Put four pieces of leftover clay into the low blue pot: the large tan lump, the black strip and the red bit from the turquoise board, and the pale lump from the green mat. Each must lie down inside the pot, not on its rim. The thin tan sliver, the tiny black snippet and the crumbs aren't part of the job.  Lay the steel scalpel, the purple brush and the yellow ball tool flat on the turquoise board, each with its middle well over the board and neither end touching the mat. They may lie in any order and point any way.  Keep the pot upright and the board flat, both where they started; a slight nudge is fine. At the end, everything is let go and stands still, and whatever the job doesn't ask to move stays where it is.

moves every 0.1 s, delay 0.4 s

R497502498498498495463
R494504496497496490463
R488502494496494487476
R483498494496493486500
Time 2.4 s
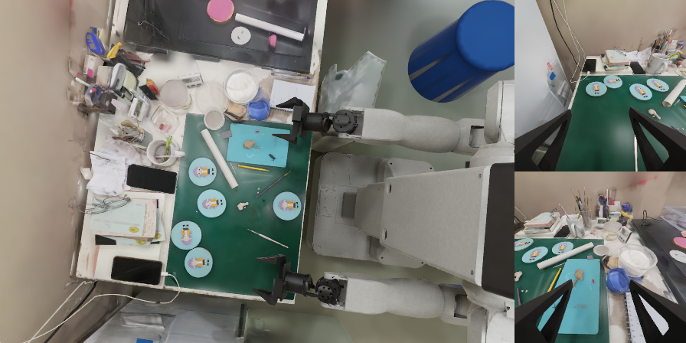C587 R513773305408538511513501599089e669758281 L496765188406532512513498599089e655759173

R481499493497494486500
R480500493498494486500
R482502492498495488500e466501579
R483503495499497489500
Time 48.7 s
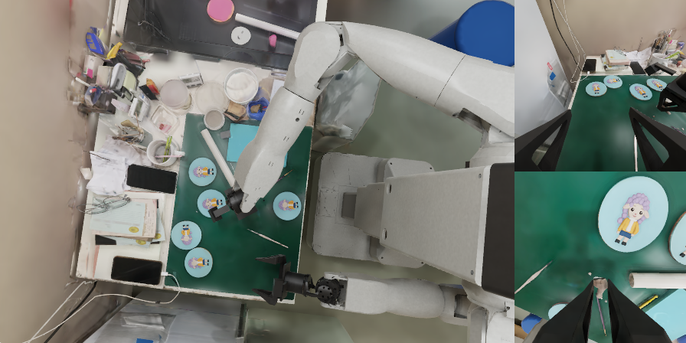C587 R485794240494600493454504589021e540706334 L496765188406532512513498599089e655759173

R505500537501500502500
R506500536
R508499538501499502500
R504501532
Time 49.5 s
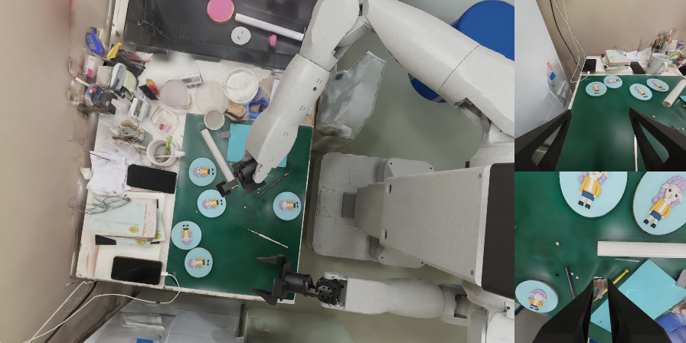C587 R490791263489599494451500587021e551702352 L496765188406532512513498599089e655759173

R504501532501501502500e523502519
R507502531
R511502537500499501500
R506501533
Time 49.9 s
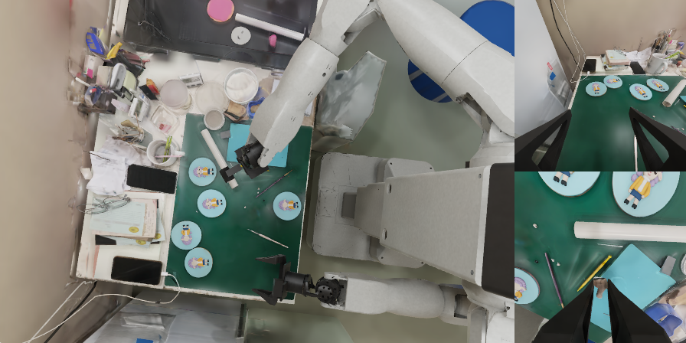C587 R492791274488599495450498587021e557700359 L496765188406532512513498599089e655759173

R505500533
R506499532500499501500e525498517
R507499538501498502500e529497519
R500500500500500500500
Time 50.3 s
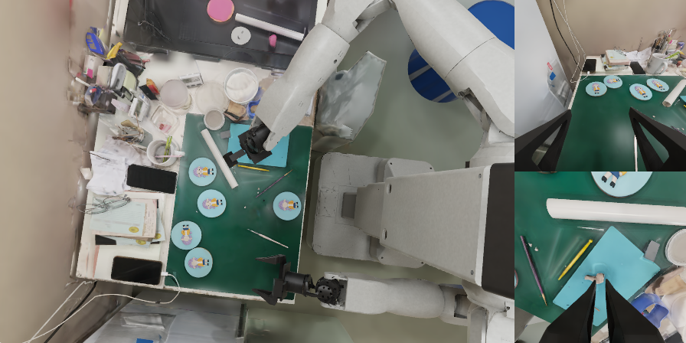C587 R494791286485599495449496586014e566699367 L496765188406532512513498599089e655759173

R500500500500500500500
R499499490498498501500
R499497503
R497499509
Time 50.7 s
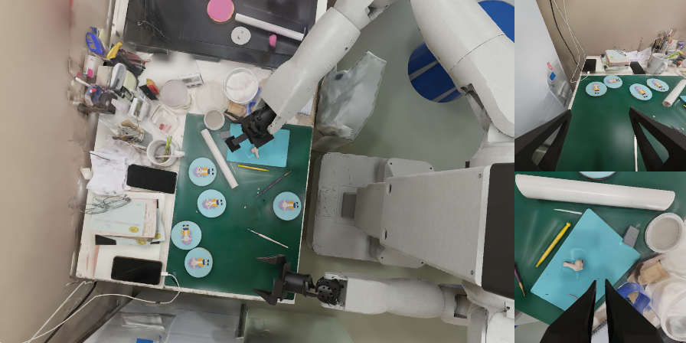C587 R495790297483598496448494585014e573697372 L496765188406532512513498599089e655759173

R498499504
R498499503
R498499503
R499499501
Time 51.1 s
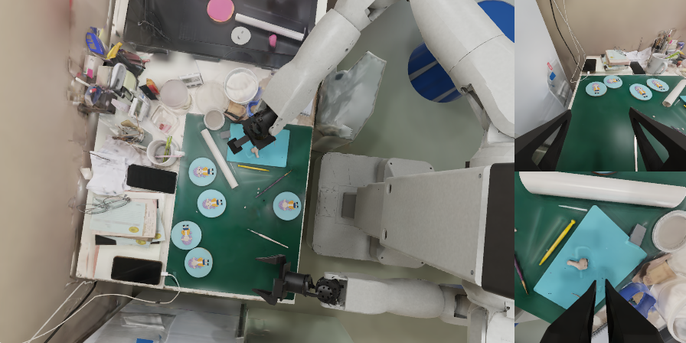C587 R496791295484599495447496584014e573698372 L496765188406532512513498599089e655759173

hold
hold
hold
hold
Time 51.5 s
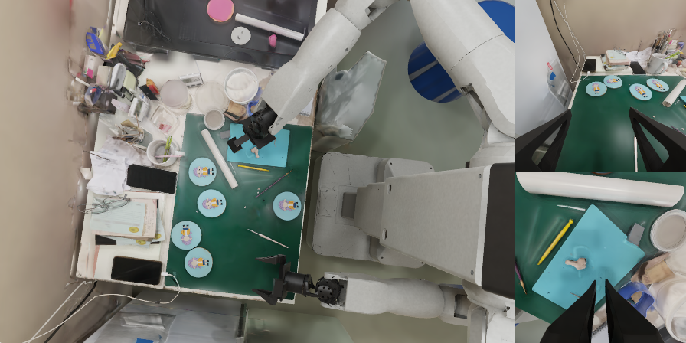C587 R496791295484599495447496585014e573698372 L496765188406532512513498599089e655759173

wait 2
R500500499500494499531
R500499498499488499531
R498497498499483500519
R496495497500481501500
R495494497500481501500
R496494495499480500500
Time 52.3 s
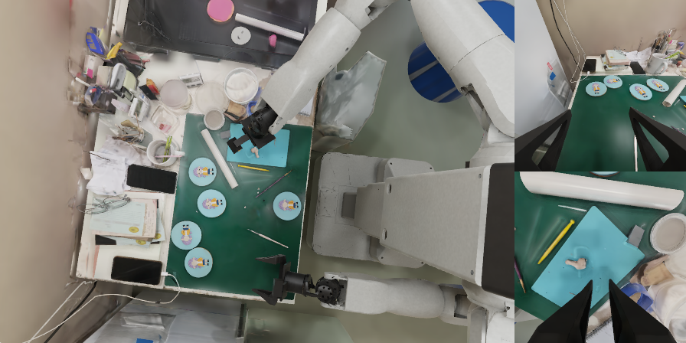C587 R496791295484598493443496582033e573696372 L496765188406532512513498599089e655759173

R495494493499480501500e496498498
R494494493500480502500e498503498
R500501493500481501500
R508506495500480498500
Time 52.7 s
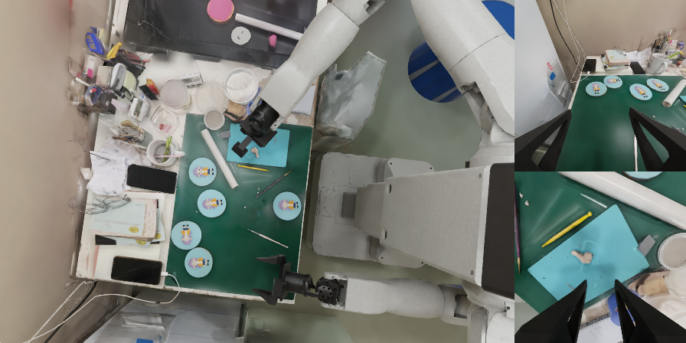C587 R497791294488599488423498564043e570691373 L496765188406532512513498599089e655759173

R499499494500480500500e494499496
R491492491500480502500e495503495
R496498492501480501500
R506506493501480499500
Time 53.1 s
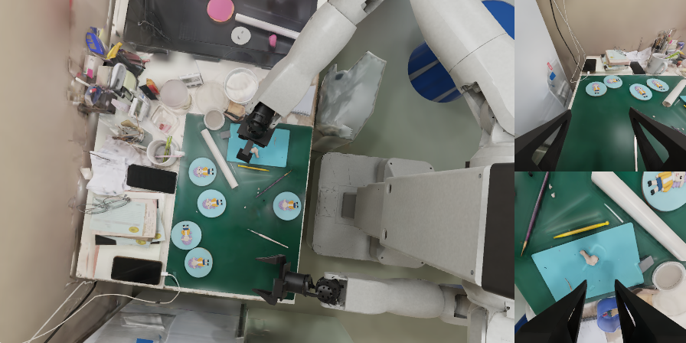C587 R497790292492598484408498539043e568689372 L496765188406532512513498599089e655759173

R502502492501479500500e495505495
R497497492501480501500e497509495
R498500492501480501500
R506506493502480498500
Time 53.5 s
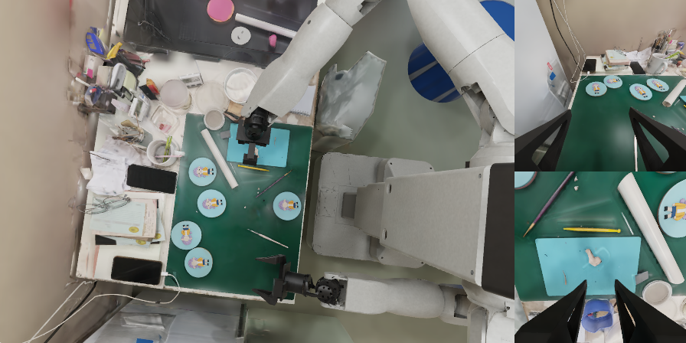C587 R496789290495598483401497511043e565688371 L496765188406532512513498599089e655759173

R504505493503480499500e495510492
R497499492503480501500e497515493
R499504492502480500500
R509512495503479497500
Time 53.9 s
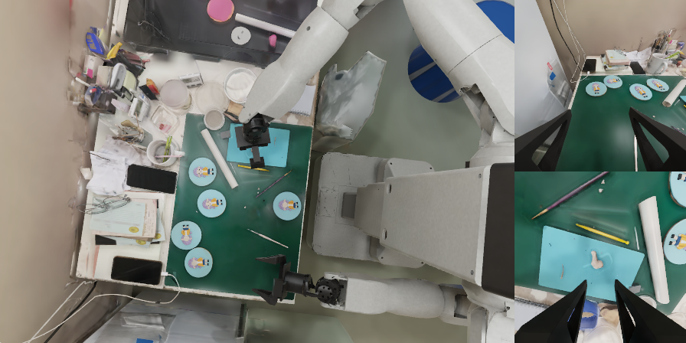C587 R496789288500599484402497482043e563689369 L496765188406532512513498599089e655759173

R505509496503480498500e497515492
R499503496503480500500e500518493
R499505497502480500500
R507511499504479497500
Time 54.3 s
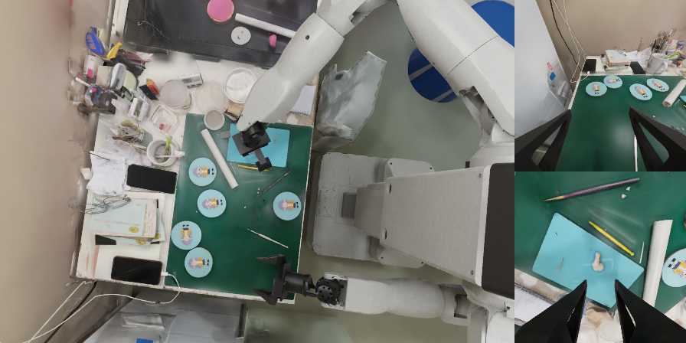C587 R496789286504599488411498455043e561692366 L496765188406532512513498599089e655759173

R505507498503482497500e500516493
R498500497502485499500e504520494
R500501497500492500500
R508509500501497498500
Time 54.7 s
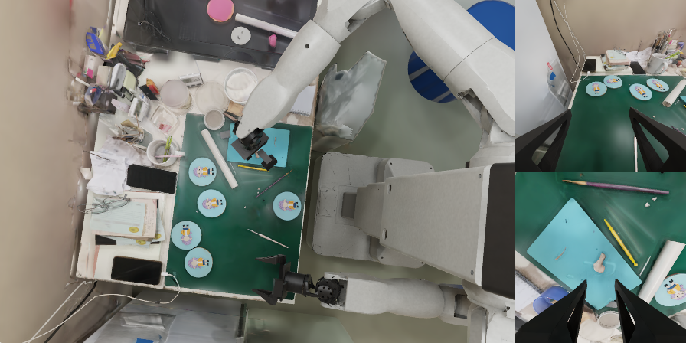C587 R496791286507600494427501431043e560696364 L496765188406532512513498599089e655759173

R507507500
R502502499
hold
hold
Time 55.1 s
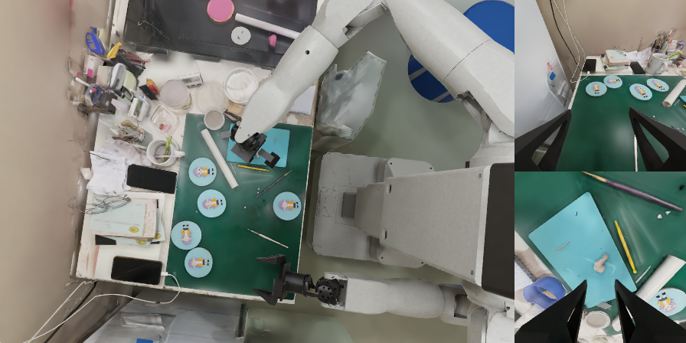C587 R495791285508600497440503420043e560700362 L496765188406532512513498599089e655759173

R501506498500500500491
R501513496500500500491
R502515496500500500494e507523493
R504516495e510527493
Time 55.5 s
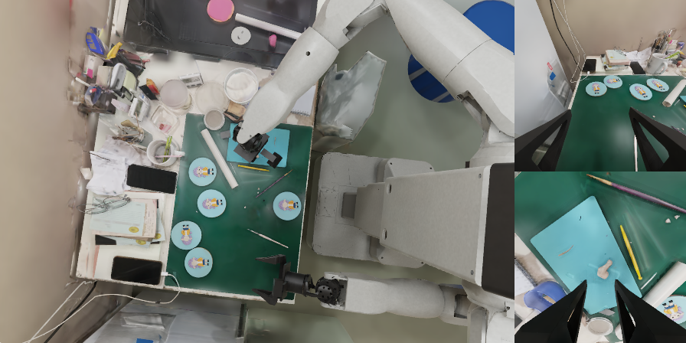C587 R497792285510600498440504420043e560701362 L496765188406532512513498599089e655759173

R508517497e511524495
R508516499
R504509500
R500504499
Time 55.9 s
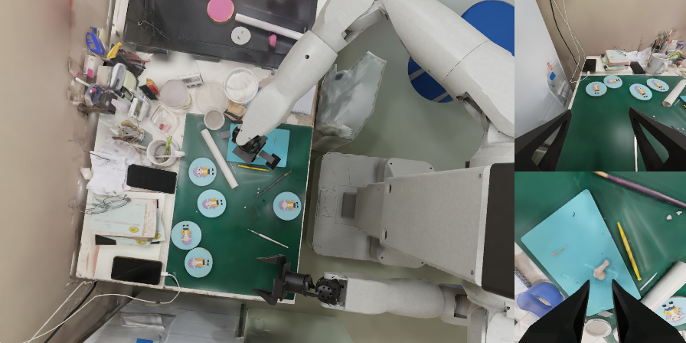C587 R495794284508600498440503420034e561703360 L496765188406532512513498599089e655759173

R499502500e504508498
R500502500e505510498
R503504499
R505506500
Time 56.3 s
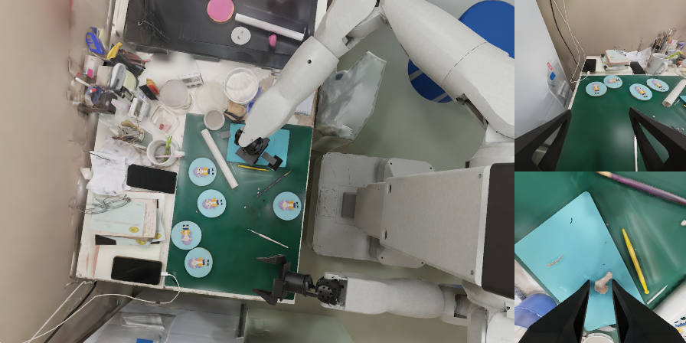C587 R498799284510599498440505420034e563709359 L496765188406532512513498599089e655759173

R502503500500500499480
R501502500500500500480
R501501500500500500489
R501501500500500500495
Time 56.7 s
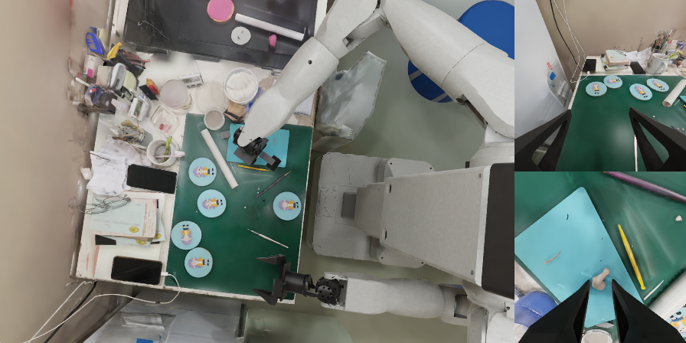C587 R496799284509600498439504420034e564711359 L496765188406532512513498599089e655759173

R501501500500500500495
R501501500500500500495
R501494500500500500505
R501488500
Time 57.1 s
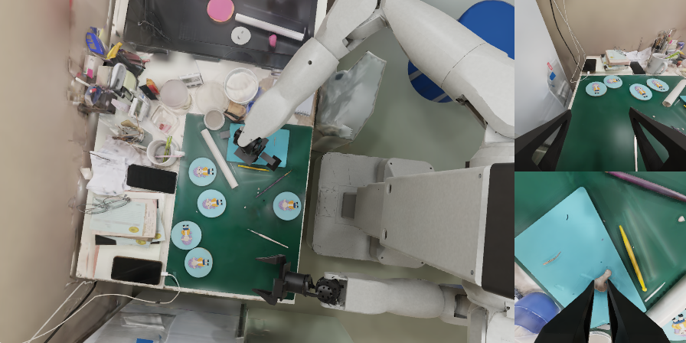C587 R497799284509600498440504420019e564711359 L496765188406532512513498599089e655759173

R500479507
R500472514
R497478513
R495489507
R498497500
R500500498
hold
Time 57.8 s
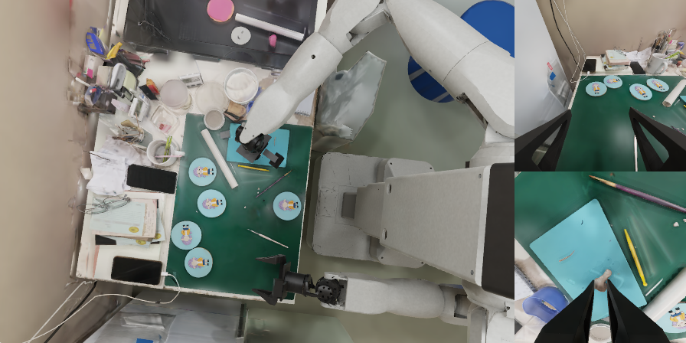C587 R498793287510599498440505420019e566709361 L496765188406532512513498599089e655759173

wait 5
R501499504500505500500
R501499508499510501500
R503500515499516502500
R503500522499519502500
R504499527499520502500
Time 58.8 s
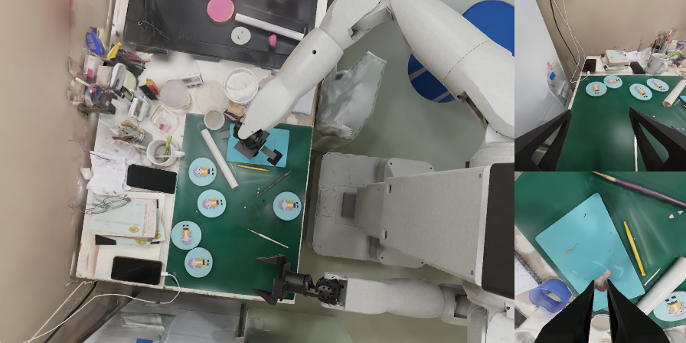C587 R497791288509600498439504421019e567707363 L496765188406532512513498599089e655759173

R505500529498519502500
R505500529498519502500
R506501530499519501500
R506500529499519501500
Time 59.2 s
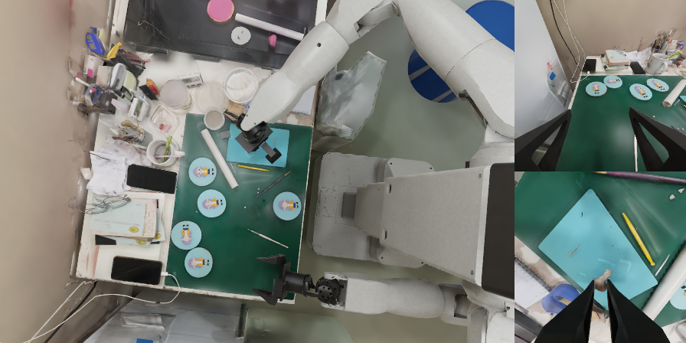C587 R498791293507600495424502435019e571707366 L496765188406532512513498599089e655759173

R505499528499519502500
R505500529499520502500
R505500530499520502500e527499512
R506501529499519502500e526500510
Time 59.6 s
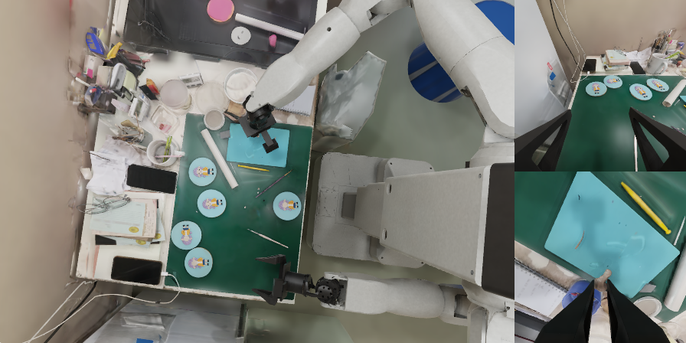C587 R500791303502600491409498458019e580706372 L496765188406532512513498599089e655759173

R508504527499519501500
R508505517499511500500
R505504514499511501500
R501501514499515502500
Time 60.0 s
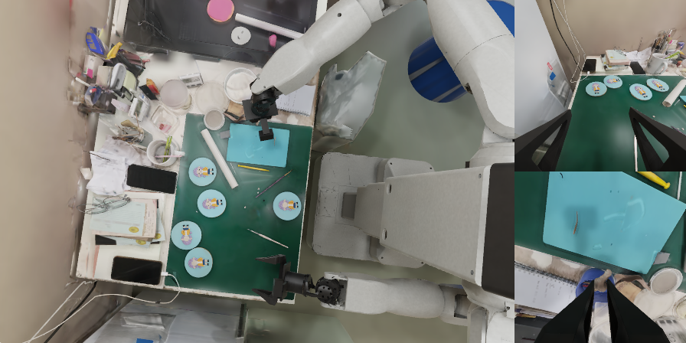C587 R500790313495599489401494484019e588704376 L496765188406532512513498599089e655759173

R501500511500512501500
R503504509500510501500
R501506504499511501500
R502507502499507500500
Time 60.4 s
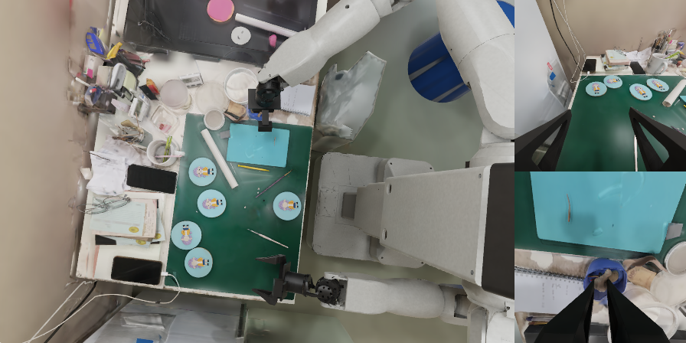C587 R503792319492599488400493504019e595704379 L496765188406532512513498599089e655759173

R501506501
R499505501
R498506501
R499506502
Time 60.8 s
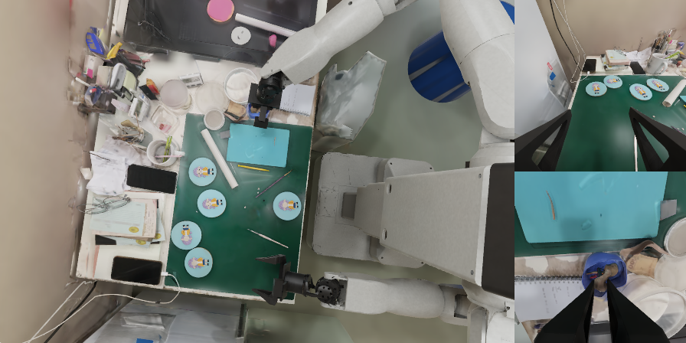C587 R503794321489599489402491519019e597705379 L496765188406532512513498599089e655759173

R499506502
R499507502
R499505501
R499502501
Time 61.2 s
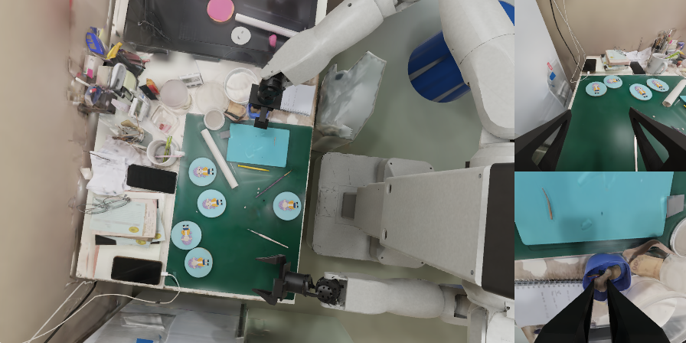C587 R503796321489599489402491520019e598706379 L496765188406532512513498599089e655759173

hold
R499500502
R499500502
hold
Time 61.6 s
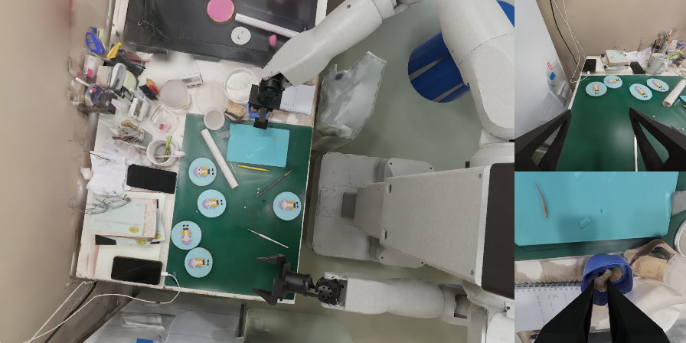C587 R503798321489599489402491520019e598707378 L496765188406532512513498599089e655759173

hold
hold
R500500501500500500514
R499500500500500500509
R500500500500500500506
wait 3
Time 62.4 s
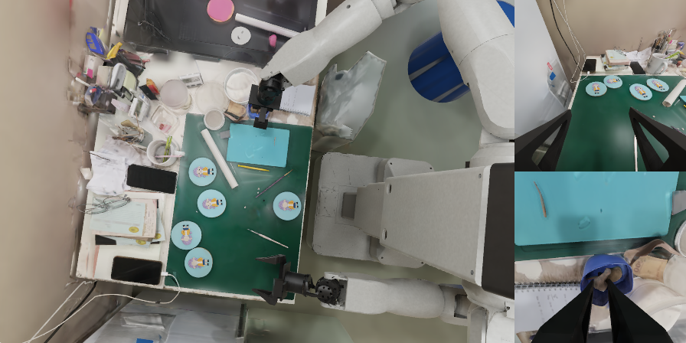C587 R503798322489599489402491520025e597707378 L496765188406532512513498599089e655759173

R500490499
R500481500
R499478498499506501500
R497478499497512501500
R499485488495516500500
R503493478495518499500
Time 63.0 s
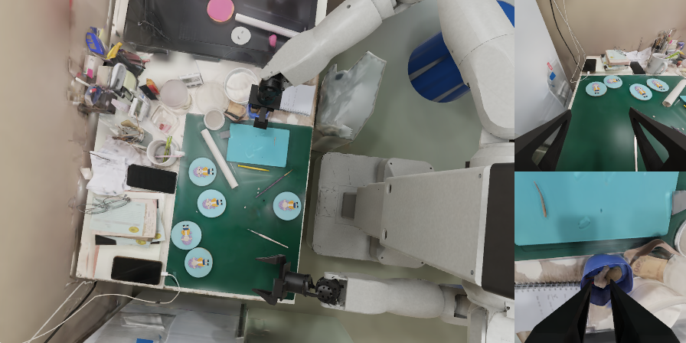C587 R503797321489599489402491520028e598706379 L496765188406532512513498599089e655759173

R505499471495518498500
R506502466494516498500
R505503472495513499500
R504502478496511499500
